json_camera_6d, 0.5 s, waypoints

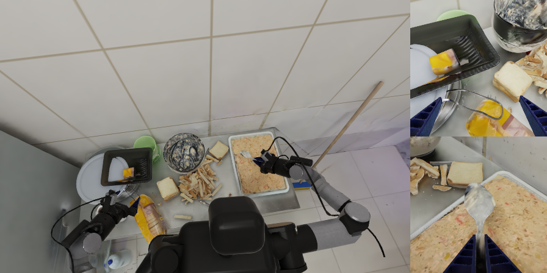R 285 133 1194, -65 -16 74, 57 -75 33, 13. L -364 280 982, 26 -45 86, 95 25 -16, 103. Camera 1244, -1 -42 -91
{"right": {"position": [0.285, 0.133, 1.194], "rotation": [-0.503, -0.640, -0.581, 0.569, -0.751, 0.334], "gripper": 0.013}, "left": {"position": [-0.364, 0.280, 0.982], "rotation": [0.141, -0.859, -0.492, 0.955, 0.249, -0.162], "gripper": 0.103}}

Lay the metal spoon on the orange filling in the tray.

{"right": {"position": [0.302, 0.142, 1.214], "rotation": [-0.500, -0.641, -0.582, 0.573, -0.749, 0.332], "gripper": 0.000}, "left": {"position": [-0.364, 0.280, 0.982], "rotation": [0.141, -0.859, -0.492, 0.955, 0.249, -0.162], "gripper": 0.103}}
